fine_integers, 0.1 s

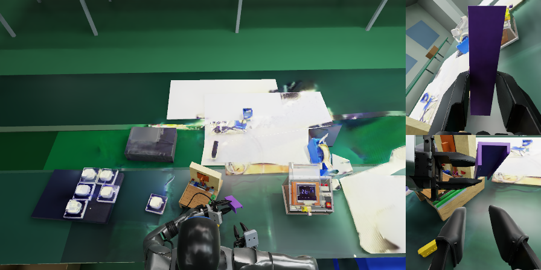R 149 -146 162, 92 32 -23, 31 -95 -9, 25. L 237 -119 159, 30 -95 -9, -70 -16 -69, 25. Camera -97 -6 1178, 57 0 -82, -1 -100 -1
14921,-14643,16227,-22605,-2794,-17609,2546,23745,-11902,15874,11127,-17896,18625,2532

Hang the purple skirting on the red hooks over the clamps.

14857,-14728,16139,-22645,-2753,-17583,2644,24008,-11668,15696,8145,-21361,20821,0
